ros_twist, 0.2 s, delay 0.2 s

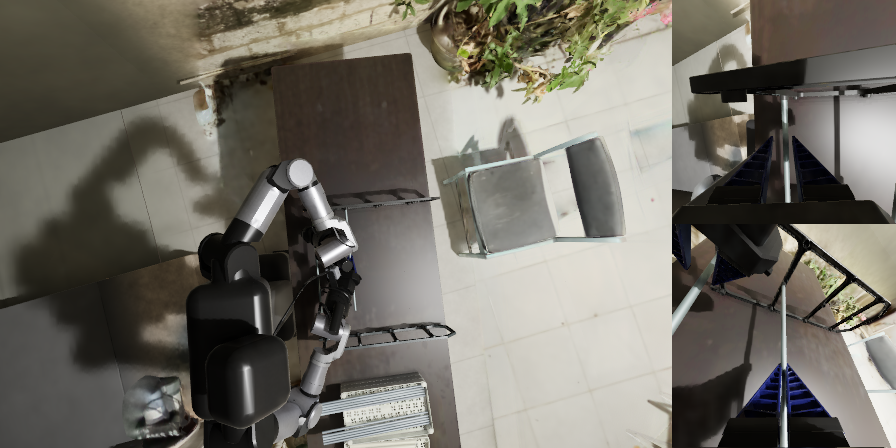R 318 176 80, 28 82 -51, 89 -3 45, 8. L 190 298 90, -29 34 -89, 95 0 -31, 30. Camera 277 219 1428, 0 6 -100, 100 -10 -1

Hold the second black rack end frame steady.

right_twist: {linear: {x: -0.002, y: -0.001, z: 0.010}, angular: {x: -0.04, y: 0.01, z: 0.00}}
right_gripper: {position: 0.000}
left_twist: {linear: {x: 0.067, y: -0.005, z: 0.141}, angular: {x: -0.01, y: -0.08, z: -0.29}}
left_gripper: {position: 0.030}
